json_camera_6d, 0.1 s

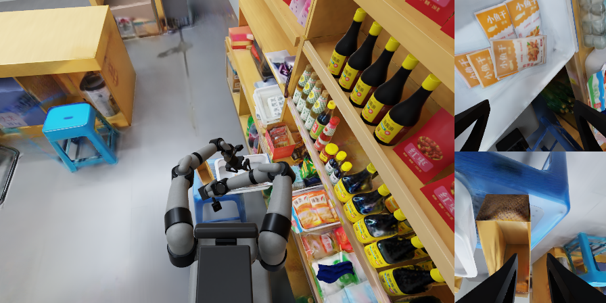R -108 208 1296, -21 14 97, -88 40 -25, 29. L 86 104 1316, 57 56 60, 77 -11 -63, 87. Camera 1306, -2 -56 -83
{"right": {"position": [-0.108, 0.208, 1.296], "rotation": [0.419, 0.907, -0.043, -0.884, 0.397, -0.247], "gripper": 0.029}, "left": {"position": [0.086, 0.104, 1.316], "rotation": [0.286, -0.822, 0.492, 0.771, -0.107, -0.628], "gripper": 0.087}}

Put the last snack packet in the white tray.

{"right": {"position": [-0.108, 0.209, 1.296], "rotation": [0.419, 0.907, -0.043, -0.884, 0.397, -0.247], "gripper": 0.030}, "left": {"position": [0.084, 0.098, 1.310], "rotation": [0.290, -0.824, 0.486, 0.772, -0.099, -0.627], "gripper": 0.088}}
